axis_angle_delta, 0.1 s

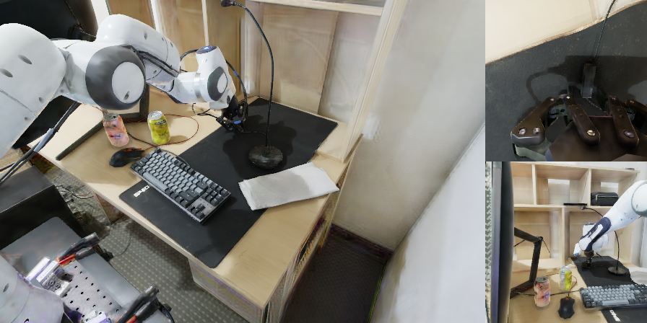R 831 92 31, 30 -12 -95, 88 -36 32, 43. Camera 96 -457 623, 62 44 -65, 58 -81 0

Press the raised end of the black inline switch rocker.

position: 0.1 -0.1 -0.5; rotation: 0.81 0.50 -0.30 0.1; gripper: 4.2
